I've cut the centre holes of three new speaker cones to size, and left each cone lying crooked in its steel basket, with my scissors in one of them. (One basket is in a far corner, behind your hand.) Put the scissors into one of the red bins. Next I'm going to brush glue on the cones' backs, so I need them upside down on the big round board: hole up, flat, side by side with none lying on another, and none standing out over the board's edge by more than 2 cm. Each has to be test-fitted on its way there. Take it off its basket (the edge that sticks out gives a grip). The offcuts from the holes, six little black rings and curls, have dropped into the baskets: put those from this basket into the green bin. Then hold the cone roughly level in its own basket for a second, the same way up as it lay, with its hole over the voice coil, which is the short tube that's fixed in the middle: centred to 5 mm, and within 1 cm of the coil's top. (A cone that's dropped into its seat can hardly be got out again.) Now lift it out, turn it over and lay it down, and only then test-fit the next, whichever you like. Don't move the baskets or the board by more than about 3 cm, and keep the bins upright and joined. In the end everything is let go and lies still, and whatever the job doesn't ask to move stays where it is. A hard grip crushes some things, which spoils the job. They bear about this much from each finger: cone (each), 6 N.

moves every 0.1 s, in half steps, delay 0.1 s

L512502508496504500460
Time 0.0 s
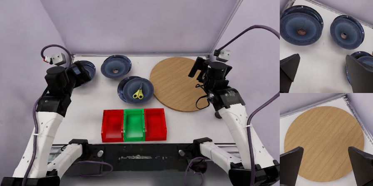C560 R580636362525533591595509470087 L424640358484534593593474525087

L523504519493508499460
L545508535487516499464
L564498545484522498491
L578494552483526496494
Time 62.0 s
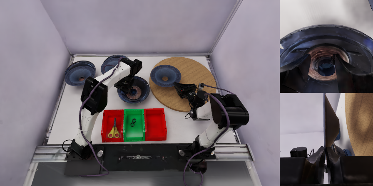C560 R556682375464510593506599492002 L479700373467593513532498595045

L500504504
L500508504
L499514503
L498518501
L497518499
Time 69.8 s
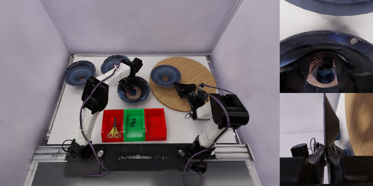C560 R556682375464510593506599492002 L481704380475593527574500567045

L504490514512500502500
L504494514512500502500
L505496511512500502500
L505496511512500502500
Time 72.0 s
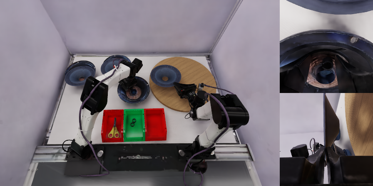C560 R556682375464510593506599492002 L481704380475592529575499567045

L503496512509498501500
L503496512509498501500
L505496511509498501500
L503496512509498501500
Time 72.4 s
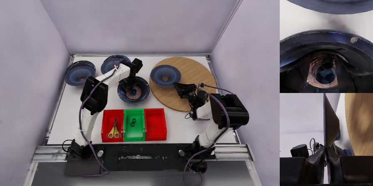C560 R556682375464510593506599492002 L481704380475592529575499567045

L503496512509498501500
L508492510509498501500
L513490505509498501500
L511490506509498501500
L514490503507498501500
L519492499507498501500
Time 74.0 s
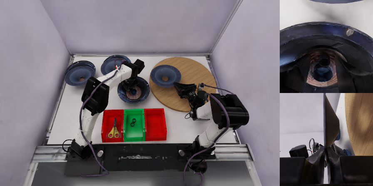C560 R556682375464510593506599492002 L484704379475592531575498566045

L504496500
hold
hold
hold
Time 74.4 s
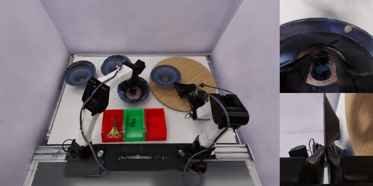C560 R556682375464510593506599492002 L484704379475591532574497567045

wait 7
L498498501501500502464
L498498501501500502464
L498498501500500500474
L500498500500500500492
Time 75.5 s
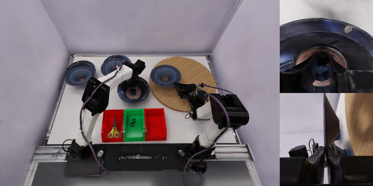C560 R556682375464510593506599492002 L484704379474591532574498567019

L500498500500500500491
L500498500500500500491
hold
hold
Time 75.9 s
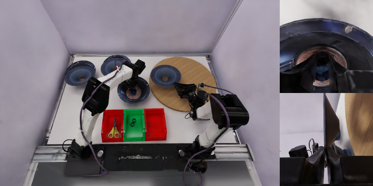C560 R556682375464510593506599492002 L484704379474591532574498567019

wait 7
L501486502
L501476502
L501454502
L499442498
L503430481
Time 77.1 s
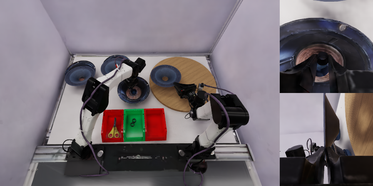C560 R556682375464510593506599492002 L485698380475591533574496567019

L507424465496504502490
L517438437493510503490
L528446417494516502490
L536446409496518500490
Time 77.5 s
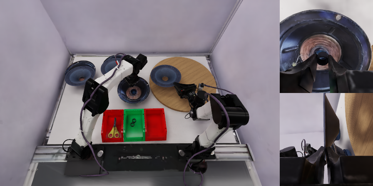C560 R556682375464510593506599492002 L488691376475591532577498564019

L534454401497518499490
L527466400496516500490
L520482398494516500490
L512490426494512500490
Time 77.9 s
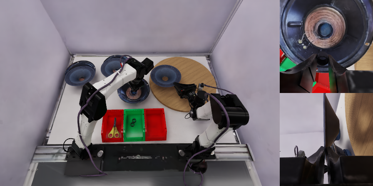C560 R556682375464510593506599492002 L494685362478591534583499556019

L510492424494512500490
L508494421495512498490
L508496401493516499490
L510492420495514498490
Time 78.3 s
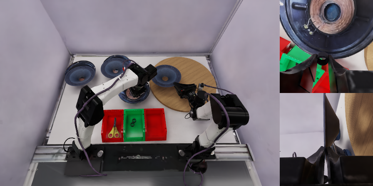C560 R556682375464510593506599492002 L495684349479592533587503549019

L511492424498514494490
L504500422496514495490
L497510404493516499490
L500508396494518496490
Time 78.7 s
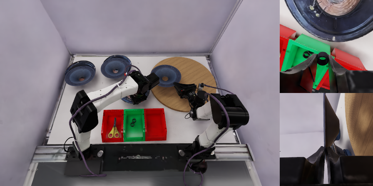C560 R556682375464510593506599492002 L495684339480592534590504543019

L500508396493520494490
L494512409493516494490
L490518413493516494490
L486526410491516495490
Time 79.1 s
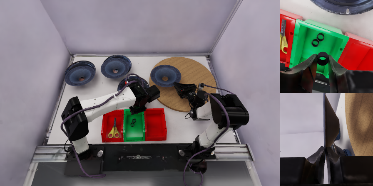C560 R556682375463510593506599492002 L495684326483592535594504533019

L487526423492514497490
L488536431491512495490
L488548440493510494490
L490568454494506496490
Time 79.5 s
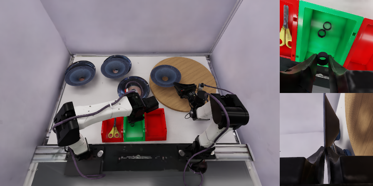C560 R556682375463510593506599492002 L492688316485592535596506526019

L498570468493504494490
L508554484494500492490
L509550490494500492490
L507550491495500493490
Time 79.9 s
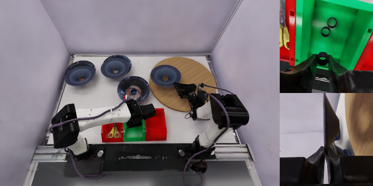C560 R556682375463510593506599492002 L491695313487593536597505524019

L502552488494500496490
L499544487493500499490
L499542487492500501490
L496542486492500501490
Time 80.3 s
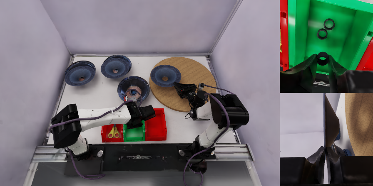C560 R556682375463510593506599492002 L492698313489592536597502524019

L493546483492500501490
L490544482493500503490
L491542484492500501490
L494542485492500501490
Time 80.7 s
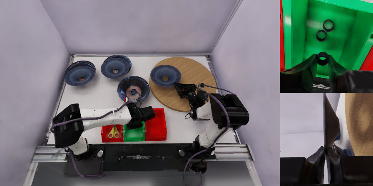C560 R556682375463510593506599492002 L492701313489592537597502524019

L491540484491500504490
L491534484491500504490
L491530484491500504490
L491524484492500501490
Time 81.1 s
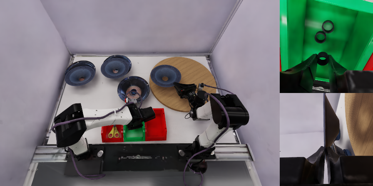C560 R556682375463510593506599492002 L492703314489592536597502524019

L490524482492500501490
L490524482493500503490
L491520484493500503490
L495514489494500502490
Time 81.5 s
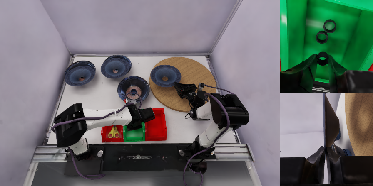C560 R556682375463510593506599492002 L491705312488593535597503525019

L499508492
L500504496
hold
hold
